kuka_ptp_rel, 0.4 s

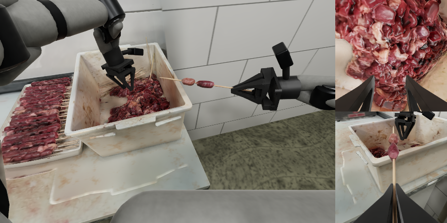R joints -20 104 -33 -137 66 -21 -45, 412 -119 209, 22 95 -23, 97 -22 0, 3. L joints -77 33 -66 -67 31 73 -69, 536 208 127, -13 -24 -96, -59 -76 27, 39. Torso joints 560. Base. Camera 62 60 487, 70 1 -72, 0 -100 -1

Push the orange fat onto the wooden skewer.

R: GRIP(0.0)
L: PTP_REL {A1 7.01, A2 -3.51, A3 6.51, A4 9.43, A5 6.31, A6 4.59, A7 9.33}
L: GRIP(40.2)
